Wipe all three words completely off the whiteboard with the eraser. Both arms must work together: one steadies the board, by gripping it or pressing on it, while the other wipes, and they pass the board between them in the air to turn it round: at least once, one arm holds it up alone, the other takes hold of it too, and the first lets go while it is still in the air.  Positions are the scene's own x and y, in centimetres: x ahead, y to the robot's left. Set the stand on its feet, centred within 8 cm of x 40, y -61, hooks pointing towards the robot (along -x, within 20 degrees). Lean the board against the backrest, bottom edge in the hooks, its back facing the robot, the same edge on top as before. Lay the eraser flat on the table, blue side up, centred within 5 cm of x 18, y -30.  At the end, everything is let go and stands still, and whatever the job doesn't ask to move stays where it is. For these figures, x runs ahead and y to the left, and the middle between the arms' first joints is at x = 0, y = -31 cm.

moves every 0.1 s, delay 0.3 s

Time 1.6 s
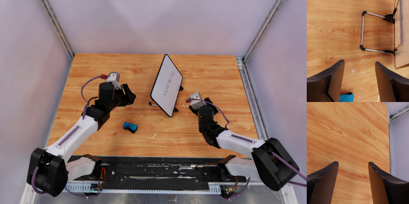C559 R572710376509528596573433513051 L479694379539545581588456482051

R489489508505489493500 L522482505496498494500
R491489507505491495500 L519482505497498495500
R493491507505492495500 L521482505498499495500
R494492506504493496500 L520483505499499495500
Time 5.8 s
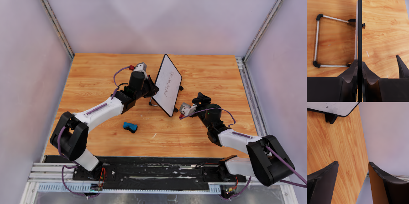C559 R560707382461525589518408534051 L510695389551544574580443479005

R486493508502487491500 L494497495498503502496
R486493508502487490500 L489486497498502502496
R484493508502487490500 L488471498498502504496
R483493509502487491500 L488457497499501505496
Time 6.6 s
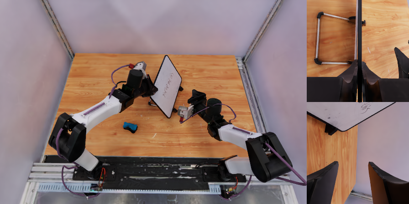C559 R553706385447530579494405532051 L508693387552549570581447476005

R485494508501492494500 L500419505509496503496
R483494507501491494500 L502420505509496503496
R482495507501491494500 L502426504508496504496
R478495508500490493500 L494435507507496505496
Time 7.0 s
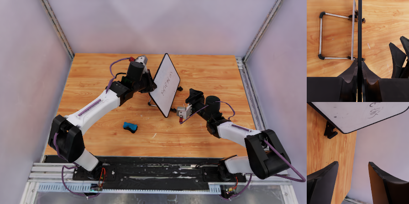C559 R551706387444532576486406530051 L507681387550552569584452476005

R474494508501488492500 L486443509506496507496
R471494508501487492500 L470456513505497507496
R471495507501487492500 L459465516506498506496
R476497504500490493500 L459474516506497504496
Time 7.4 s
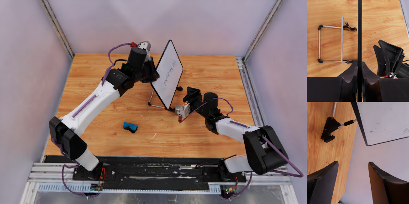C559 R547705390441535573478406528051 L509663387549551571586457472005

R476497504500490493500 L458477516506499503496
R476496505500490493500 L462471514508502501496
R478496505500491494500 L466468513509503500496
R478496504500491494500 L462466513510501501496
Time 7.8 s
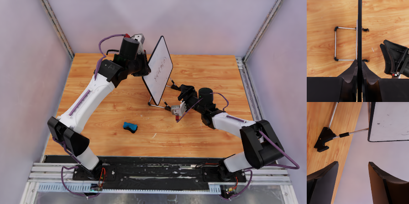C559 R540705392437539568469408524051 L497662391542556571590465474005

R480497502500492495500 L464466512510501501496
R481497503499492495500 L468466511510501501496
R483496502499493496500 L471466510510500501496
R486496502499493497500 L476466509510500501496
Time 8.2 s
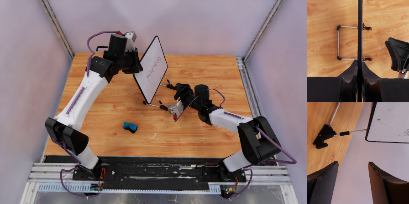C559 R535704394436542564462410521051 L489662394545558568589466470005

R489496500499495498500 L484468507510500500496
R487497500499494498500 L490470506510499499496
R486497501499494498500 L494472506509498498496
R484495502500494497500 L495472506509498498496
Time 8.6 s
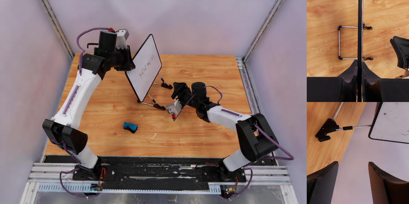C559 R532704395434544562458411519051 L482660395545558568589468468005

R484495502500494497500 L494472506509497498496
R484495501500493497500 L494472506509497498496
R486495501499494497500 L495473505508497498496
R489496500499495498500 L496476505507497498496
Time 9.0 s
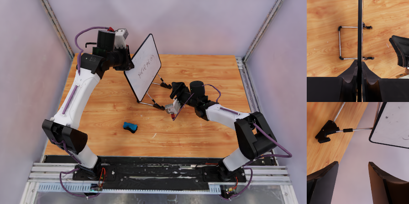C559 R530704395434545560455412517051 L482660395546557568589469467005

R490496499499496499500 L498483503505498498496
R492497498499497500500 L499492501503499499496
R492497498499497500500 L500497500
R493496498499497500500 L500497500
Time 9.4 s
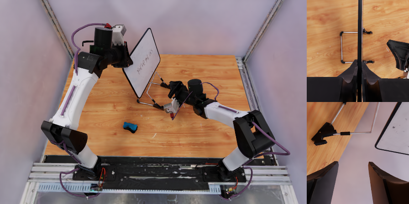C559 R528704396433547558453413515051 L480654397545553572589470466005

R493496499499497500500 L500497500
R494496499 L501498500
R496498499
R498500499
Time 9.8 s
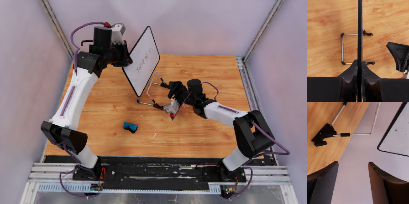C559 R527704396433547557452413515051 L480653397545552573589470467005

L501503500
L501504499
L501505499
L500505499
